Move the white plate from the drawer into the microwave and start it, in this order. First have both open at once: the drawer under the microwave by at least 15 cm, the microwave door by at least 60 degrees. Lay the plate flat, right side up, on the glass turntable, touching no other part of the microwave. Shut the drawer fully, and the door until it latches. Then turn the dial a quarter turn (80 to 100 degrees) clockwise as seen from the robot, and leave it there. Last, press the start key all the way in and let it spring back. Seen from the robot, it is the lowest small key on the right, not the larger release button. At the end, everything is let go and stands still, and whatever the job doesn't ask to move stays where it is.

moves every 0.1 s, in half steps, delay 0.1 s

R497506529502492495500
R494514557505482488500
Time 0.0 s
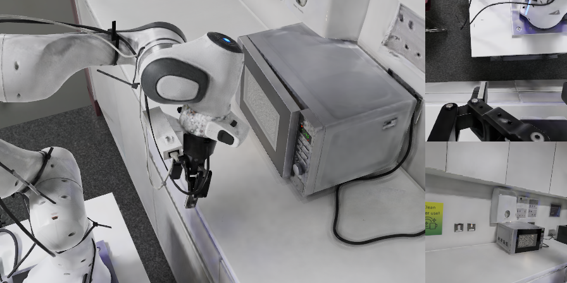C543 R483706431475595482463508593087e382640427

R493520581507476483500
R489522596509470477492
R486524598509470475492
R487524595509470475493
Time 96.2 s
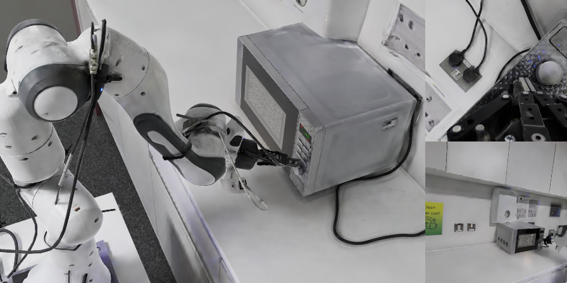C543 R556736483595530505474572564000e428633441

R524506499492502497500
R521506498492502497500
R519506497492502497500
R519504497492502497500
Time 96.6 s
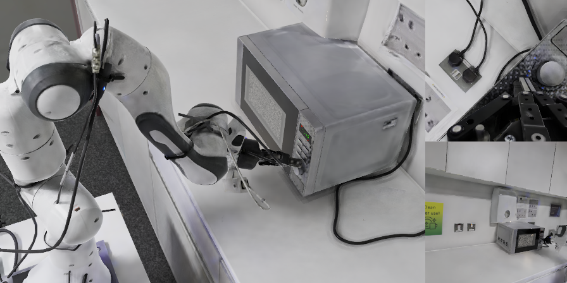C543 R557736483595530505474572564000e429633442

R517504498493502499500
R514504497
R510502497
R508500498
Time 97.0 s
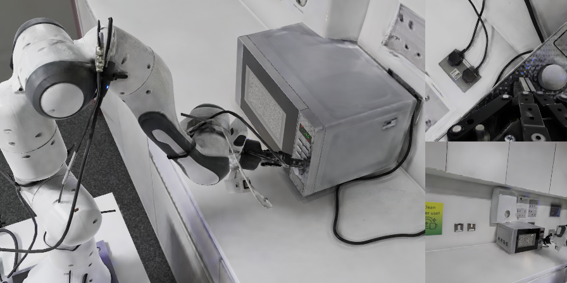C543 R558737483595530505474574562000e430633443

R509500500
R509498500
R509498500
R509498500
R509498500
R509498500
R509498500
R509498500
R484498490
R460498480
R436496473502502499514
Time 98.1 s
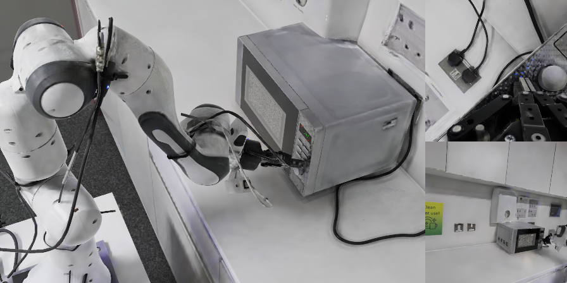C543 R558738483595530504474575561000e429633443

R420494468
R424486472
R426476480502502499535
R432470486501502497531
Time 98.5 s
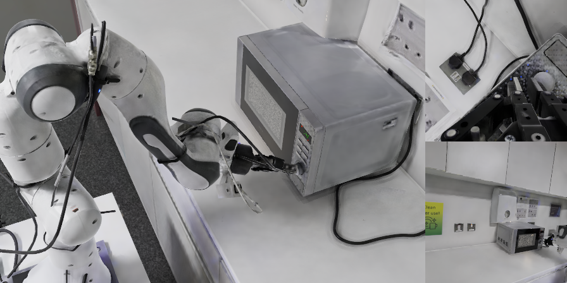C543 R551738480595530504474575561016e425632440

R435468491501502497529
R446474492504500498520
R451478492504500498540
R455480492502502499540
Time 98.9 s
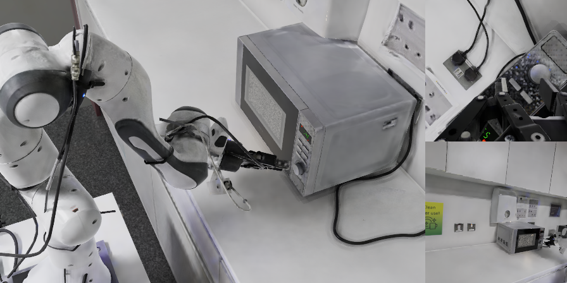C543 R546735481595529504474575561045e420632436

R455482492502502499540
R456482494502502499536
R458484493503502501527
R458484493503502501518
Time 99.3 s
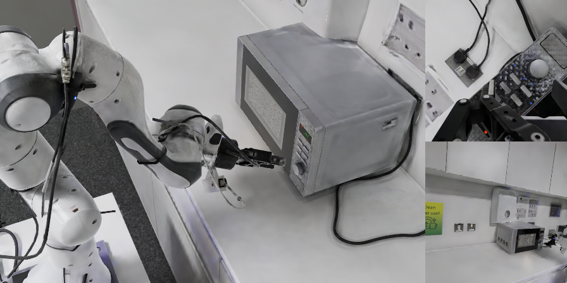C543 R543734481596529504475575561078e416632434

R462486493503500501509
R466490491
R470494491
R473496492
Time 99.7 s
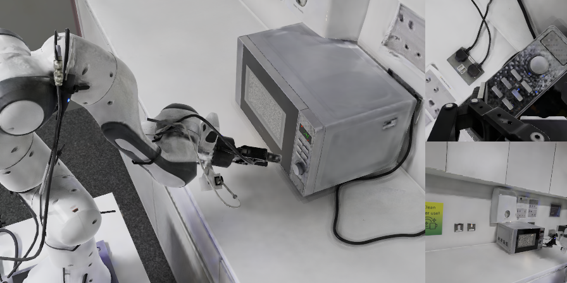C543 R541732481596529504475575561087e414632432

R476498492
R476498492
R478498493
R484496495
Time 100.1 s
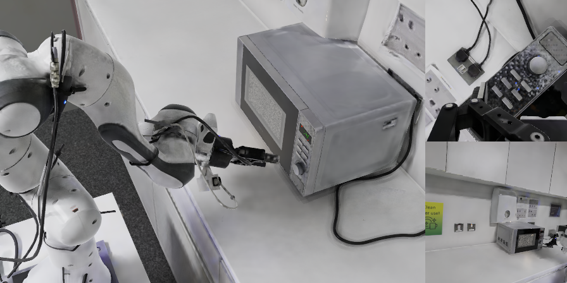C543 R540732480596529504475575561087e412632431

R489498497
R496500500
hold
R504504500
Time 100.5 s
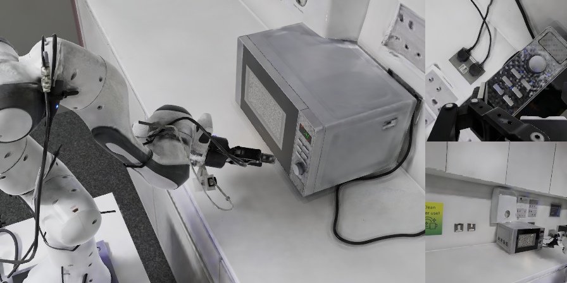C543 R538731480596529504475574562087e410633429

R504504500
R506504499
R505502502
R505502502
R505502502
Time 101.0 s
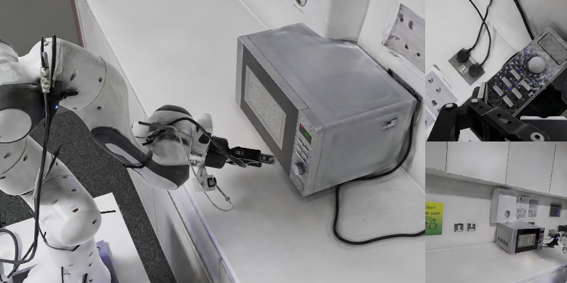C543 R538732480595530504475574562087e410633429

R505502502
R506502503
R505502504
R504502503
R502502504
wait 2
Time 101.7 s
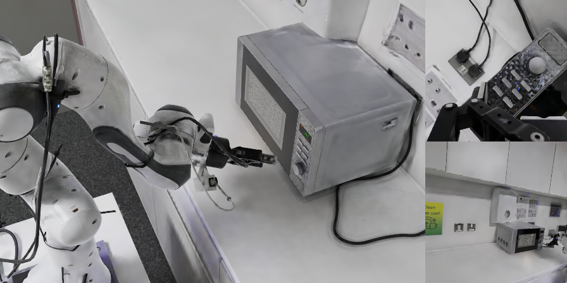C543 R538732480595530504474574562087e411633430

hold
hold
hold
hold
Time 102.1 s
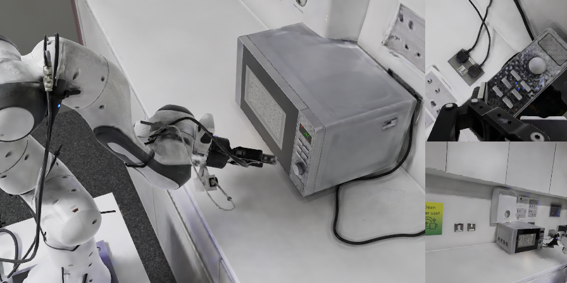C543 R538732480595530504474574562087e411632430

hold
hold
hold
hold
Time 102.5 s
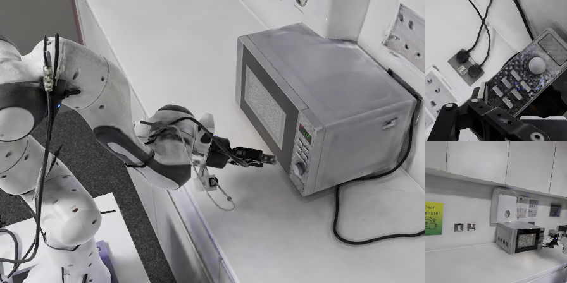C543 R538732480595530504474574562087e411632430

hold
hold
hold
hold
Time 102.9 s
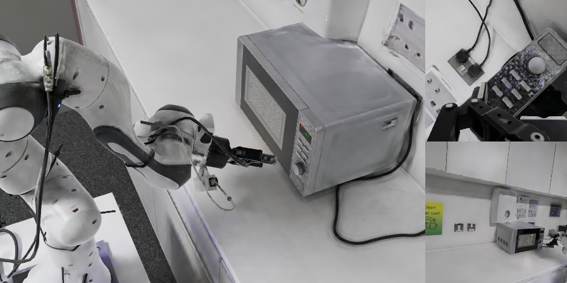C543 R538732480595530504474574562087e411632430

done
